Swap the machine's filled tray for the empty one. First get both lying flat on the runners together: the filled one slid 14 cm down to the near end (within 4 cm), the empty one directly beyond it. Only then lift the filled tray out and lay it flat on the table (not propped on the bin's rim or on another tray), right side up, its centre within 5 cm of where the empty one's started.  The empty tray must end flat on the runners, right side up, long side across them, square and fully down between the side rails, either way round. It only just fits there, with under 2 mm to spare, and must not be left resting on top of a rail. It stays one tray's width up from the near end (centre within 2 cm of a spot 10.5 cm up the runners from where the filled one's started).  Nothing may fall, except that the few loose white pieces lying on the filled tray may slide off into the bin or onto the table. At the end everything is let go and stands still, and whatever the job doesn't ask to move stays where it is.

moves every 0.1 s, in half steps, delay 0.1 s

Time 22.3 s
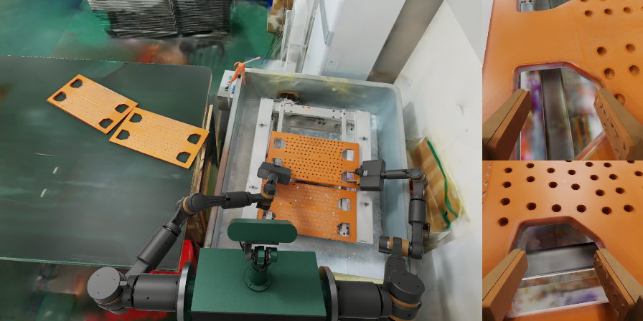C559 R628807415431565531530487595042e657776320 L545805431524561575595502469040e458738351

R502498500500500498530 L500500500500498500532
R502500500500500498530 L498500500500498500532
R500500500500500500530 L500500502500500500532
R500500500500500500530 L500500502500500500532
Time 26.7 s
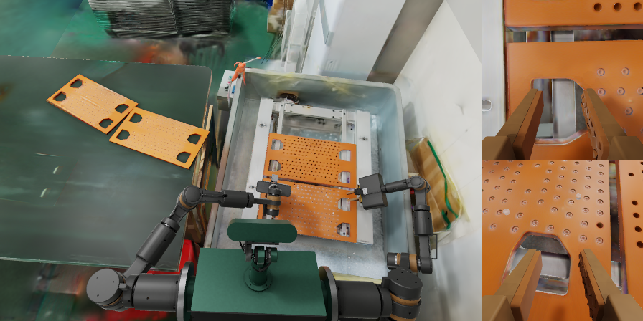C559 R622807385431572509501488599023e664779307 L538808401510587548598500481024e456730354

R499506478500494498500 L499504478494498502500
R500502496 L502500496
hold
hold
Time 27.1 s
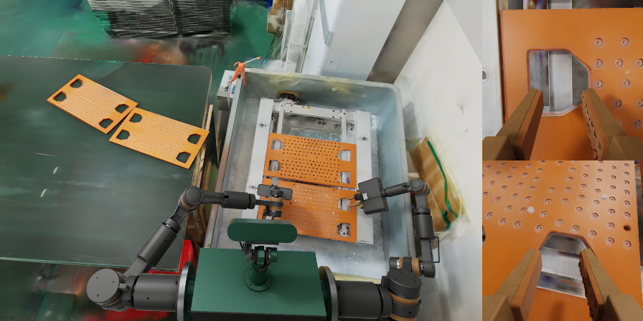C559 R621808381432573506496489599023e665780304 L538809396508589545598501482024e457731353

hold
R500524506 L498520510
R501546512 L497538520
R500546508 L499542514
R500536504 L500536506
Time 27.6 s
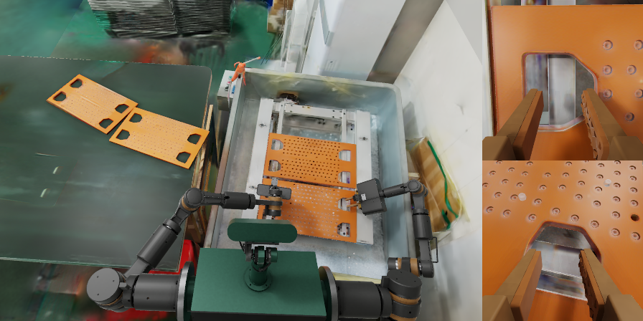C559 R622813382432573506496488599023e664781304 L538813399508589544598500482024e457733353

R500522502 L500522502
R500510500 L498512500
R500504500500500500540 L500504500500500500540
R500500500500500500540 L500502500500498500540
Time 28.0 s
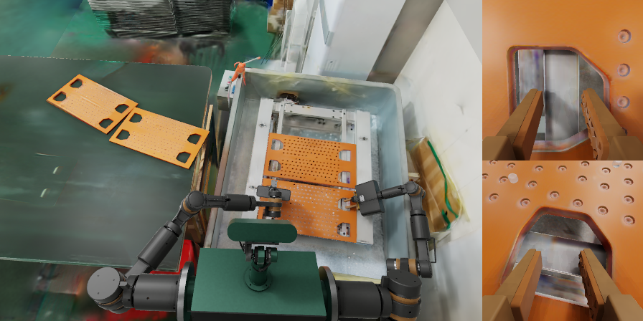C559 R622817383432573506496488599028e663781304 L538818399508589544598500482028e458736351

R500500500500500500540 L500500500500500500540
R500500500500500500530 L500500500500500500530
R500500500500500500530 L500500500500500500530
R500504502500500500530 L500498500500500500530
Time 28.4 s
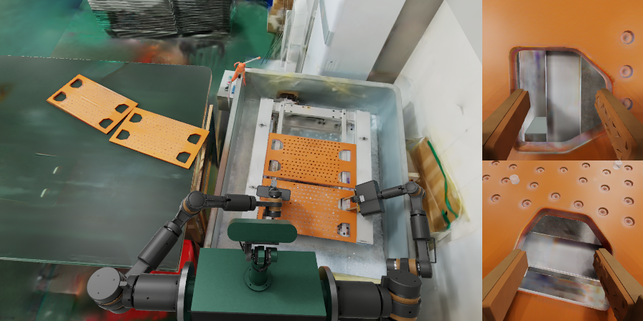C559 R622817383432573506496488599042e663781304 L537818399507589544598500483041e458736351

R500502500500500500530 L500498498500500500530
R500500500500500500480 L500500498500500500480
R500500500500500500480 L500500500500500500480
R500500500500500500483 L500500500500500500483
R500500500500500500494 L500500500500500500495
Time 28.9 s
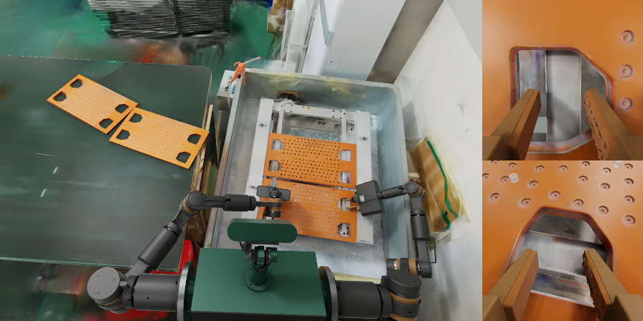C559 R622817383432573506496488599027e663782304 L537818399507589544598500483026e458736351

hold
hold
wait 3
R500492500 L500492498
R500484498 L500484498
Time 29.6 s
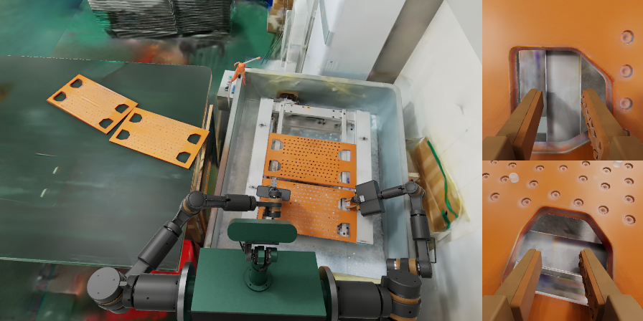C559 R622817383432573506496488599024e663781304 L537817399508589545598500482024e458736351

R500478498 L500476498
R500474498 L500472498
R500476498 L500476498
R500480498 L500480498
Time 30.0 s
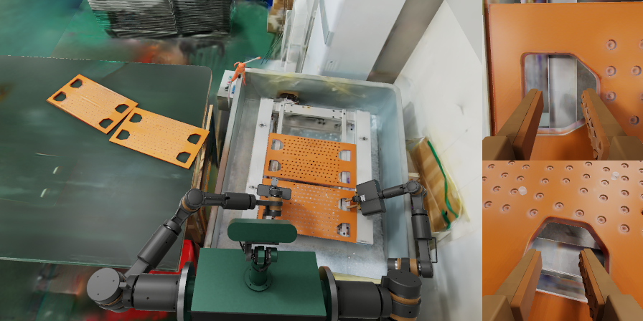C559 R622814382432573505496489599023e664781304 L538813399508589545598501482024e458733352

R500488498 L500488500
L500496500
hold
hold
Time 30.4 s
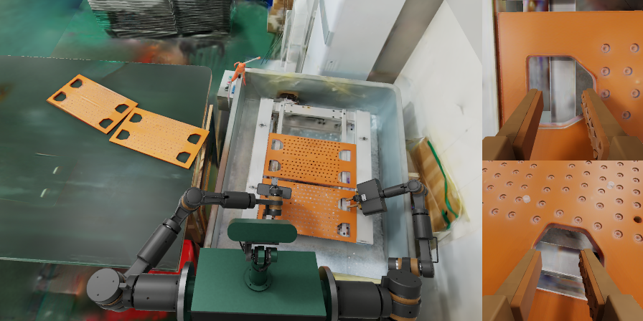C559 R622812381432574505496489599023e664780304 L537811398508589545598501482024e457732353

hold
R498512504 L500514502
R494524510 L500528502
R496524508 L500528500
R498520504 L500522500
R500514500 L500516500
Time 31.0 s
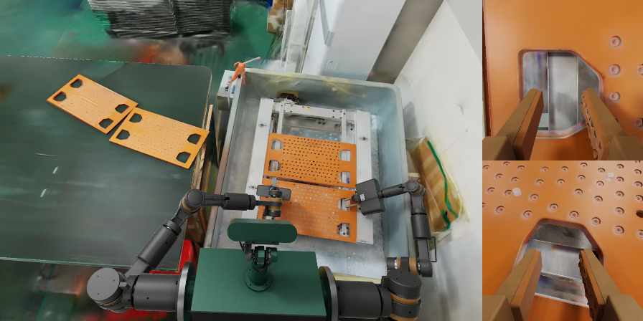C559 R621814383432573506496489599023e663781304 L537815399508589544598500483024e458734352

R500510500 L500510500
R500504500500500500540 L500504500498500500540
R500502500500500500540 L500502500500500500540
R500500500502500500540 L500500500500500500540
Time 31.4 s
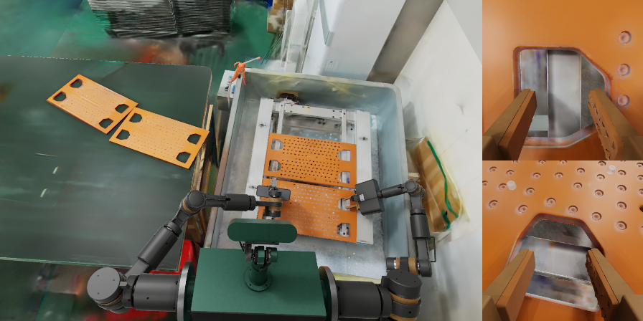C559 R621816383432573506496489599038e663781304 L537817399508589544599500483037e458736352

R500500500500500500529 L500500500500500500531
R500500500500500500528 L500500500500500500530
R502502502500502500528 L500500498500500500530
R500502500500500500528 L500500500500500500530
R500500500500500500478 L500500500500500500480
